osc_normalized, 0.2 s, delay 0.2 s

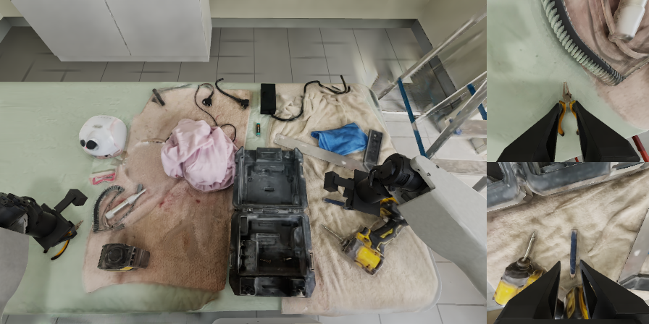R 528 -177 53, 5 13 -99, 97 -25 1, 32. L 456 585 1, 1 0 -100, -58 -81 0, 26. Camera 328 111 678, 46 -1 -89, 0 -100 1

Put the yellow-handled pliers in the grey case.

[0.011, -0.022, -0.022, -0.006, 0.008, -0.014, 0.27, 0.005, -0.003, 0.001, 0.000, 0.000, 0.000, 0.55]
